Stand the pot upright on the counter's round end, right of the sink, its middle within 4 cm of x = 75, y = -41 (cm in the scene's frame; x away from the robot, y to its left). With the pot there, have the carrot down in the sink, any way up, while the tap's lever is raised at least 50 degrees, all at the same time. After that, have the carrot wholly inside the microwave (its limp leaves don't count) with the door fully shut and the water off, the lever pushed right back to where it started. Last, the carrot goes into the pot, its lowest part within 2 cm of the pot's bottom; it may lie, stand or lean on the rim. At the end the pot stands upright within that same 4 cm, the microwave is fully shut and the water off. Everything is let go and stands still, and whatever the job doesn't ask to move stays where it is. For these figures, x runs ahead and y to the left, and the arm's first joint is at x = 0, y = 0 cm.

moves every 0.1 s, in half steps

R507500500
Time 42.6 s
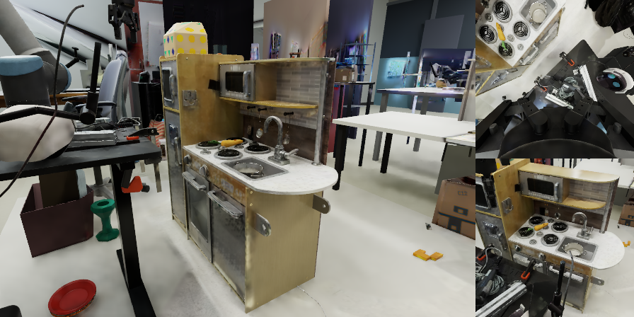C518 R402478514498600499477498403085

R527502501
R557508503503496501500
R590516505503494501500
R619524505504492502500
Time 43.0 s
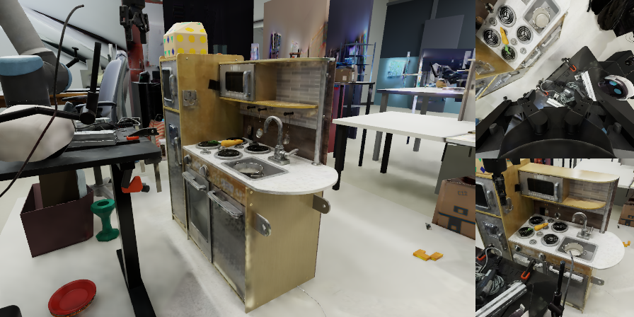C518 R413480515498600500479499402085

R643538506503492501500
R663554502506490501500
R678576499507490500500
R689596494507488500500
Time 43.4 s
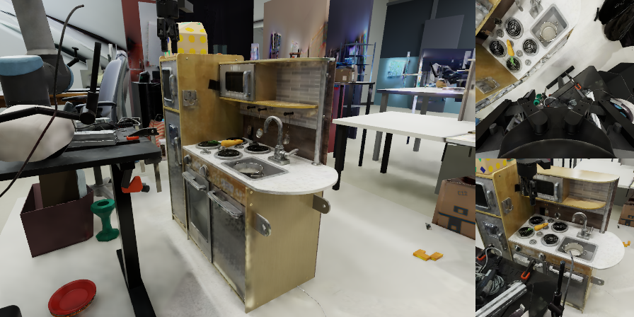C518 R444490515498600503485503401085

R694622491507488500500
R691644488506488501500
R684668483507488500500
R671686479507488500500
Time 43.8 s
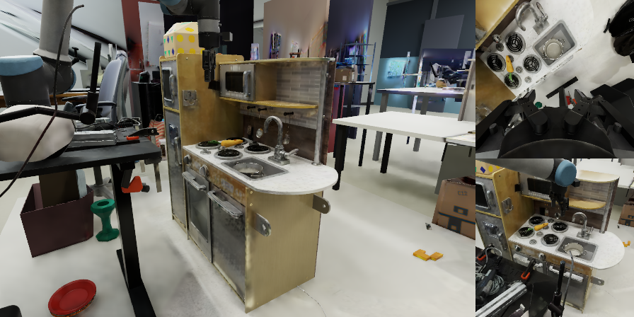C518 R478516513499600507493507401085

R654700474507488500500
R634706473507488500500
R609708473506488498500
R588704473506490498500
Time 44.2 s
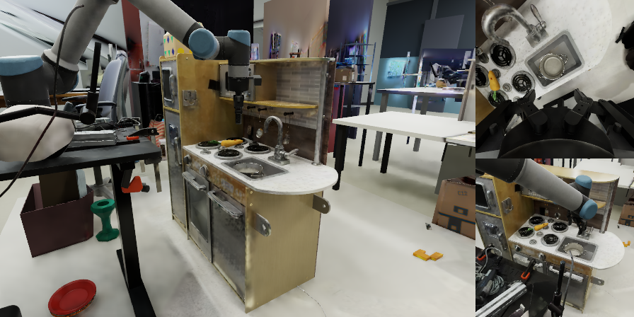C518 R503553508499599511500511401085

R565692476504492499500
R548672478504492499500
R531642484503492501500
R518608488503494501500
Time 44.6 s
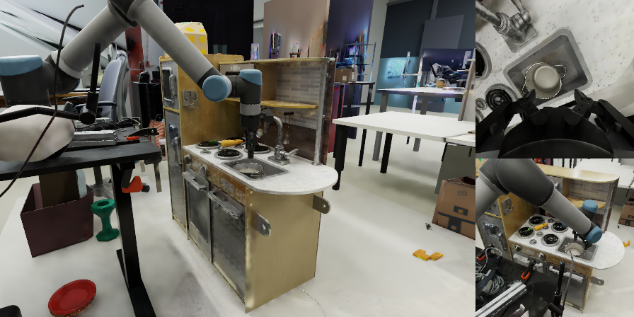C518 R512582505500599513505513401085

R507568493
R501534494
R498512497
R497506499
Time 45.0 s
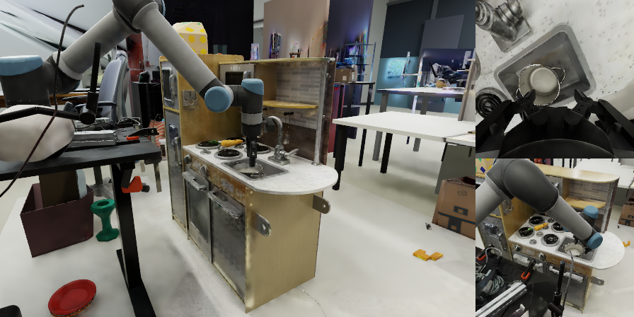C518 R513588504500599514506514401085

R497506499
R497506499
R497506499
R496504501
R497502499
hold
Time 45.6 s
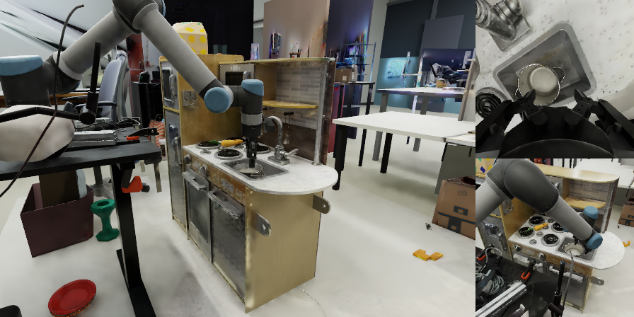C518 R512588504499599514506514401085

hold
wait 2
R500512500500500500460
R499522498500500500460
R501528497500500500460
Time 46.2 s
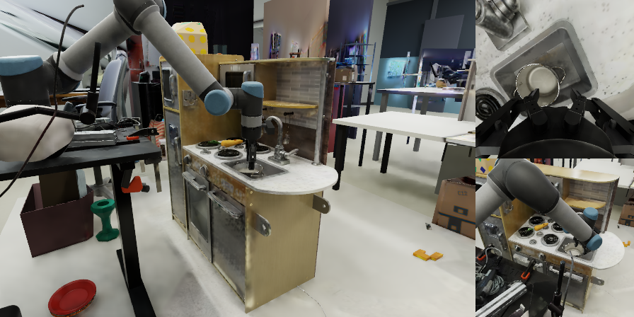C518 R512591504499599514506514401062

R501524497500500500463
R501522497500500500478
R501520497500500500488
R503518498
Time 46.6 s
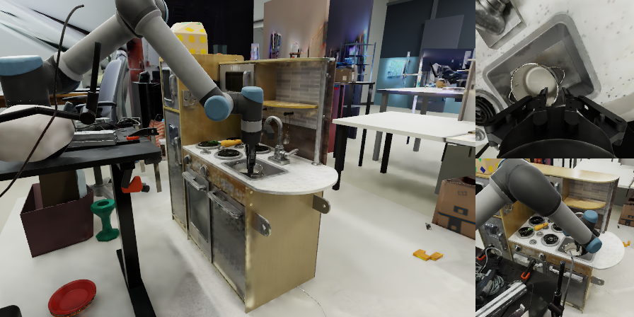C518 R512595503499599514506514401032

R503512498
R502512499
R502510499
R502514499
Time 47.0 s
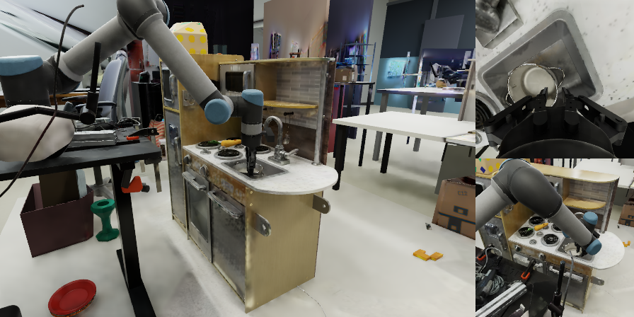C518 R512597503499599514506514401032

R502510499
R502510499
R503508501
R503510501
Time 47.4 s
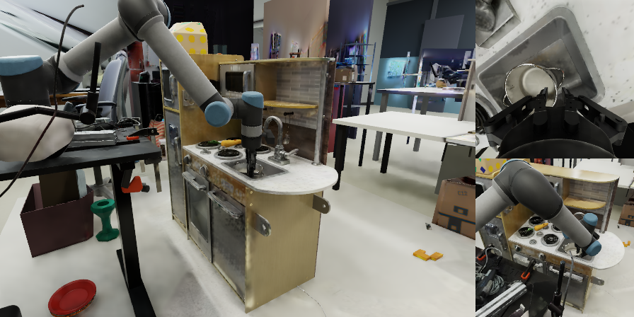C518 R512599503499599514506514401032

R500508500
R500506500
R500506500
R503506501
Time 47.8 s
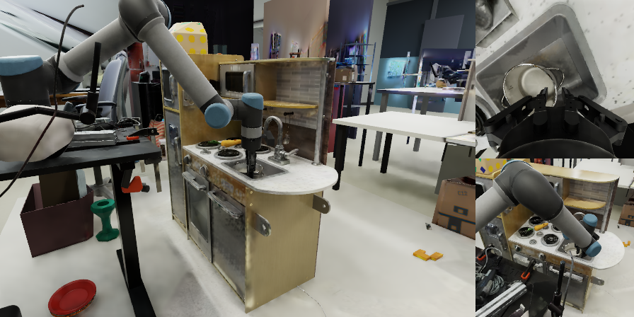C518 R512600503499599514506514401032

R503506501
R503504501
R500506500
R500506500
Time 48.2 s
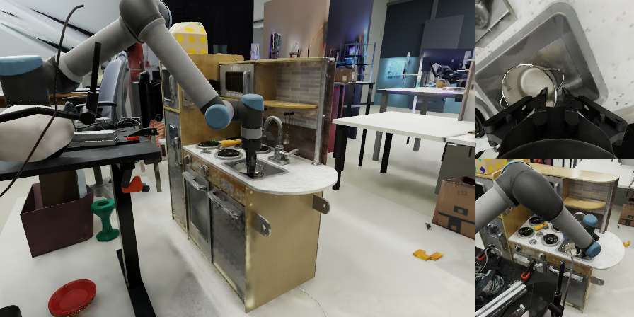C518 R512601503499599514506514401032

R501506502
R501506502
R501506502
R500506500
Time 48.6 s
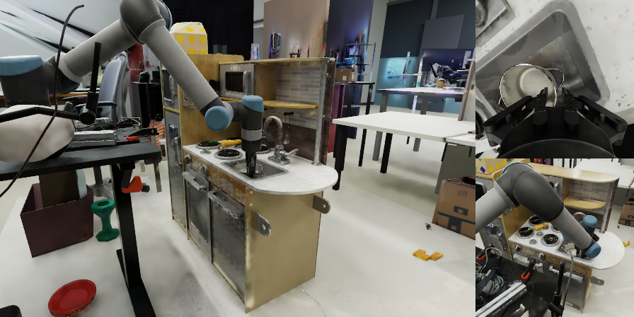C518 R512602503499599514506514401032

R503502501
hold
hold
hold
hold
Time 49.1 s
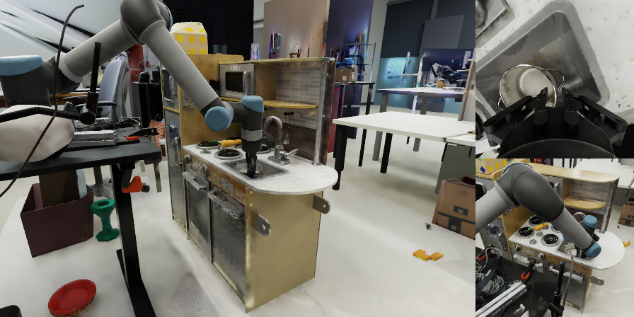C518 R512602503499599514506514401032

R500500500500500500468
R500500500500500500468
R500500500500500500469
R500500500500500500484
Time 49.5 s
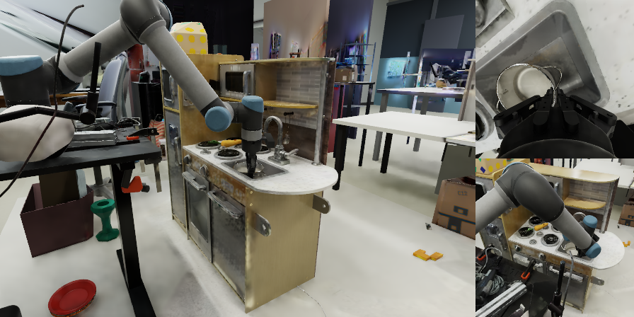C518 R512602503499599514506514401008

R500500500500500500493
R500500500500500500493
R500500500500500500493
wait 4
R500466500
R500434500
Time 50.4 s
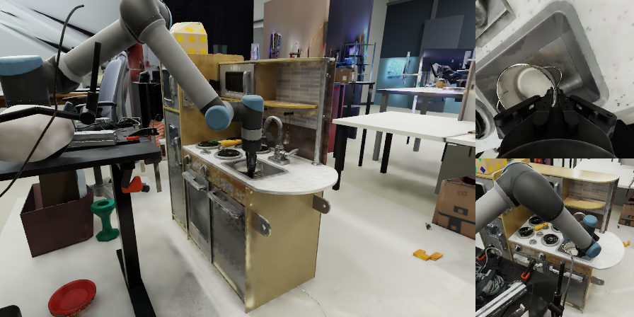C518 R512600503499599514506514401008

R500406500
R503404501
R503400501
R503400501
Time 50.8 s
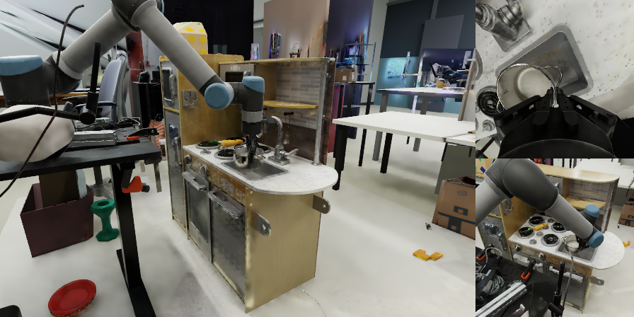C518 R512583503498599514506514401008

R500432500
R500468500
R500492500
R502492499
R502492499
R502492499
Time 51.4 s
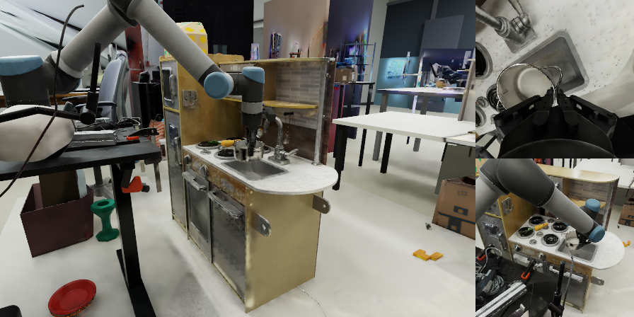C518 R512578503499599514506514401008

R502494499
R500496500
hold
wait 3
R520500479500510500493
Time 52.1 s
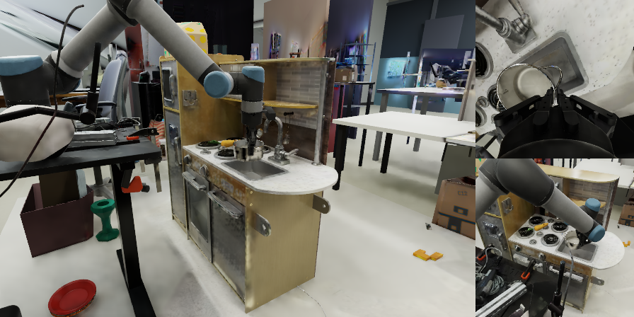C518 R513577503499599514506514401008

R566504422500532500493
R614510350500558500493
R633518299500574500493
R614520296500572500493
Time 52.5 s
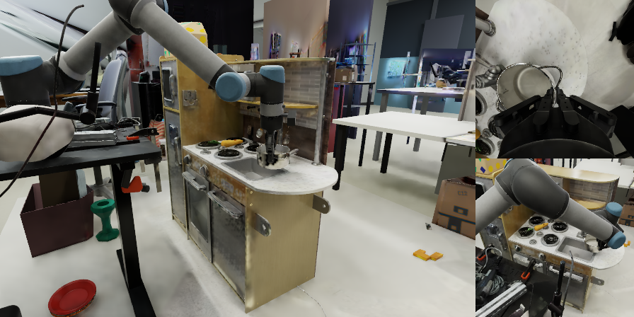C518 R532577476504599513471514405007

R573518350500552500493
R532514426501526502493
R504512481501506502493
R496512498
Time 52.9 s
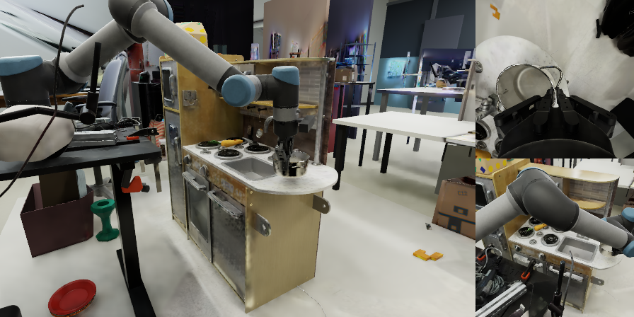C518 R539578462507599513456514411007

R497510499
R499508498
R497508499
R497506499
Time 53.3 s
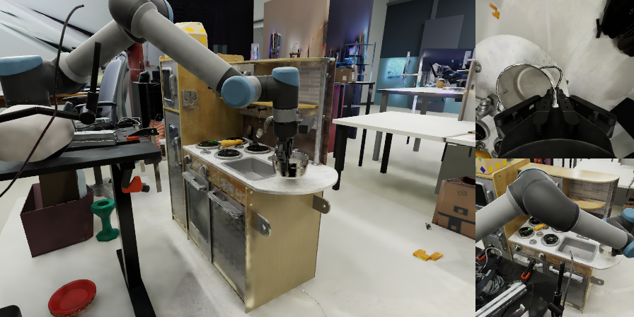C518 R538579462506599513456514411007

R500504500
R500504500
hold
hold
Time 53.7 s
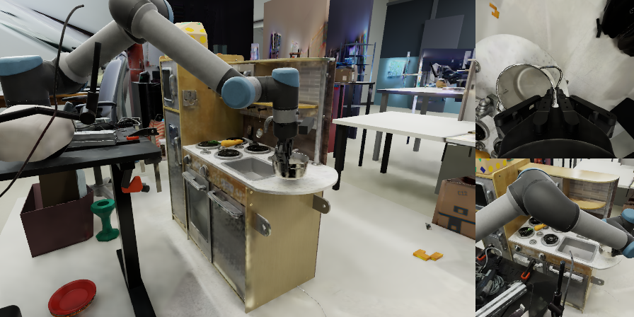C518 R538579462506599513456514411007

hold
R500506500
R500510500
R500512500
R500510500
R500510500
